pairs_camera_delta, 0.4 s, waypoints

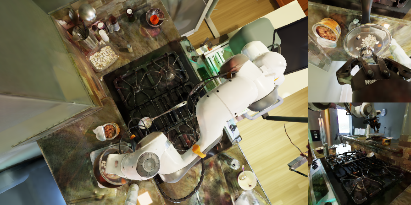R -165 295 737, -43 35 83, 57 82 -5, 43. Camera 1058, 0 -6 -100

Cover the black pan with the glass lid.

position x=-12 y=+12 z=-1 rotation rx=+0.0 ry=+0.1 rz=-0.3 grip=-40
